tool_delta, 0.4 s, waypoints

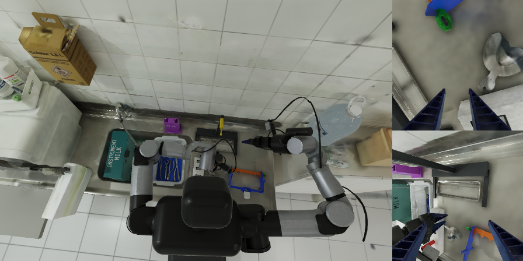R 288 974 312, -52 78 34, 83 56 -1, 92. L 104 1143 247, 19 98 9, -51 17 -84, 37. Camera 1326, 1 93 37, 100 -1 0

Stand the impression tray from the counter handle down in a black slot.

R500500500500500500501 L510542483482496532501
